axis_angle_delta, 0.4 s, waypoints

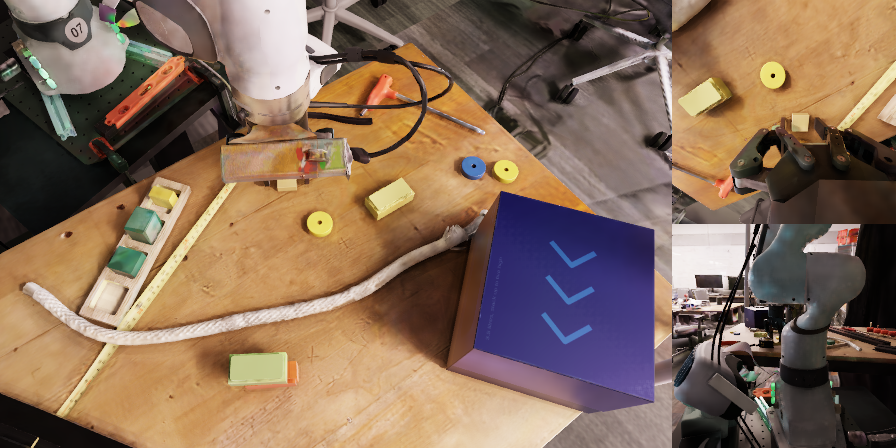R 480 43 14, 0 0 -100, -70 -71 0, 50. Camera 779 -190 588, -30 35 -89, 75 66 0

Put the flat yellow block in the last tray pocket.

rotation: -0.86 -0.28 0.42 0.4; gripper: 0.9
